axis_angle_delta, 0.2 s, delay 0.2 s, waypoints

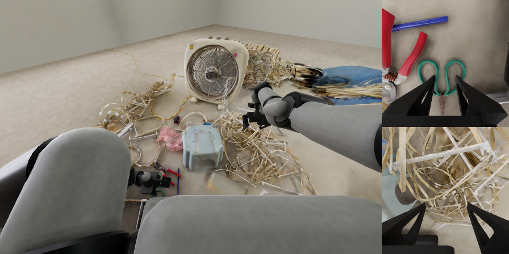R 592 -285 187, 8 0 -100, 3 -100 0, 89. L 318 238 13, -5 -23 -97, -99 13 2, 45. Base. Camera 65 60 733, 70 0 -72, 0 -100 0

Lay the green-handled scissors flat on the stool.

right position: -0.1 0.0 -0.1; rotation: 0.81 -0.14 -0.57 0.3
left position: 0.1 0.0 0.0; rotation: 0.53 -0.56 0.64 0.5; gripper: 2.1
base: 0.0 0.0 0.0
